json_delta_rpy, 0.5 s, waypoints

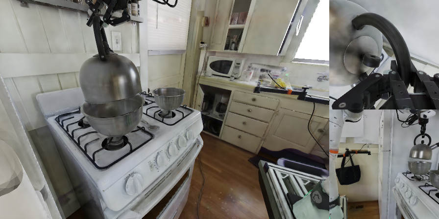R 754 53 379, 53 33 -78, 65 44 62, 18. Camera 401 392 331, 32 -84 -43, -93 -37 4

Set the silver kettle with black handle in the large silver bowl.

{"arm": {"position": {"x": 2.3, "y": 2.0, "z": -30.6}, "rotation": {"roll": -0.1, "pitch": 0.0, "yaw": 0.2}, "grip": 0.00}}
